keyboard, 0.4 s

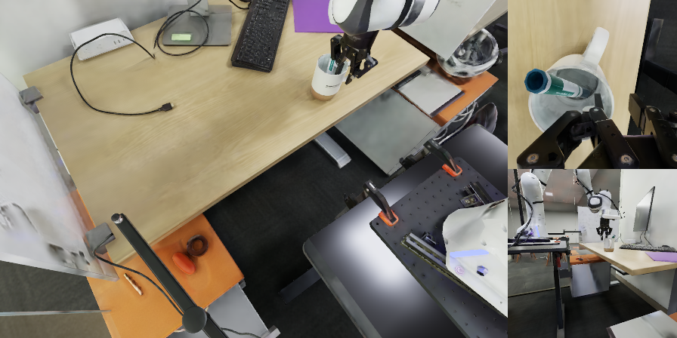R 258 569 580, 1 100 0, 64 -1 -77, 36. Camera 676, 1 89 45, 100 -1 0

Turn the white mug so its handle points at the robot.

> x1
